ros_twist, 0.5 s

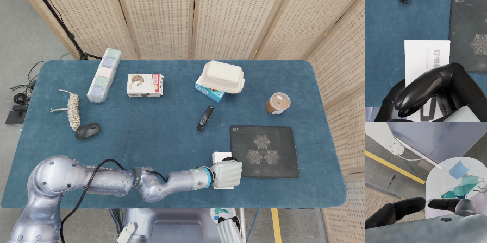R 109 -229 -67, 22 -32 -92, 83 56 0, 1, tips 5 101 102, -10 110 137, -18 87 88, -34 86 78, -50 86 70. L 305 -172 126, 21 0 -98, 1 -100 0, 53, tips -8 91 121, 4 135 142, 15 84 91, 30 86 78, 46 87 67. Camera 226 -29 851, 34 0 -94, 1 -100 0

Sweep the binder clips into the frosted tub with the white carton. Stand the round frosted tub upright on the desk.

right_twist: {linear: {x: -0.052, y: -0.001, z: 0.000}, angular: {x: 0.00, y: 0.00, z: 0.00}}
right_gripper: {position: 0.000}
right_thumb: {thumb_x: 0.000, thumb_y: 0.000, thumb_z: 0.000}
right_index: {index_x: 0.000, index_y: 0.000, index_z: 0.000}
right_middle: {middle_x: 0.000, middle_y: 0.000, middle_z: 0.000}
right_ring: {ring_x: 0.000, ring_y: 0.000, ring_z: 0.000}
right_little: {little_x: 0.000, little_y: 0.000, little_z: 0.000}
left_twist: {linear: {x: -0.009, y: 0.036, z: -0.015}, angular: {x: 0.01, y: 0.01, z: -0.01}}
left_gripper: {position: 0.007}
left_thumb: {thumb_x: 0.000, thumb_y: 0.000, thumb_z: 0.000}
left_index: {index_x: 0.000, index_y: 0.000, index_z: 0.000}
left_middle: {middle_x: 0.000, middle_y: 0.000, middle_z: 0.000}
left_ring: {ring_x: 0.000, ring_y: 0.000, ring_z: 0.000}
left_little: {little_x: 0.000, little_y: 0.000, little_z: 0.000}
